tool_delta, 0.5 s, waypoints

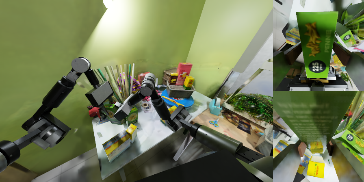R -124 438 372, -57 79 23, 37 0 93, 33. L -164 409 387, 31 94 -12, 36 0 93, 62. Base. Head -14 34. Camera 643, 0 57 82, 100 0 0

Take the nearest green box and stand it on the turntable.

R500501484499502500493 L506500485500500500501 B500500500 E500499
